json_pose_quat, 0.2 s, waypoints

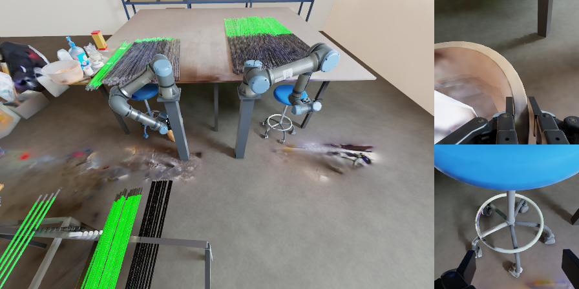R 93 -819 -283, 70 -2 -72, -3 -100 0, 88. L 219 368 -556, 55 -58 -60, -79 -60 -14, 18. Camera -1160 -15 759, 65 -2 -76, -4 -100 0
{"right": {"position": [0.093, -0.819, -0.283], "rotation": [0.005, 0.926, -0.014, 0.377], "gripper": 0.088}, "left": {"position": [0.219, 0.368, -0.556], "rotation": [0.140, 0.786, -0.426, 0.425], "gripper": 0.018}}

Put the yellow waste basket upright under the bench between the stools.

{"left": {"rotation": [0.140, 0.786, -0.425, 0.426], "gripper": 0.036}}
